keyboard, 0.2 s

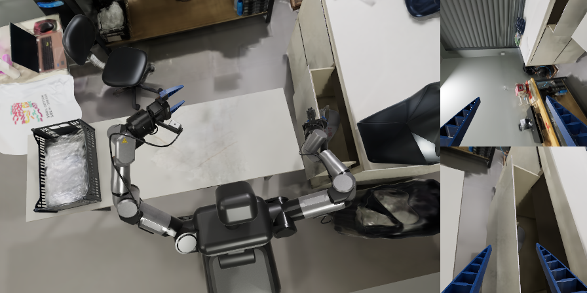R 470 1407 541, 28 65 70, 89 -46 7, 67. L -193 940 471, 73 17 66, -13 98 -12, 101. Camera 1570, -4 96 27, 100 4 0

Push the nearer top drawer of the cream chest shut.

R> a11 f24 s2 k2 l6
